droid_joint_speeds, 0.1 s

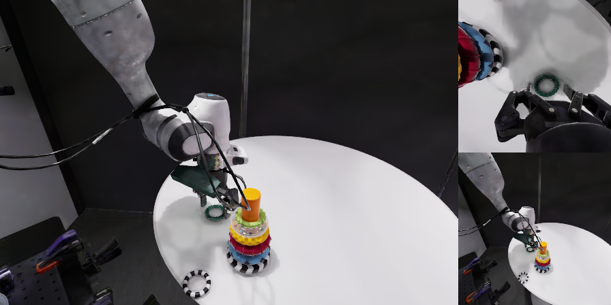R joints -11 28 4 -128 -5 157 -13, 534 -59 10, 0 0 -100, -20 98 0, 85. Camera 193 -486 503, 60 64 -48, 73 -68 0

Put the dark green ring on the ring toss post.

[0.04, 0.00, -0.03, 0.01, -0.06, -0.02, 0.06, 0.50]
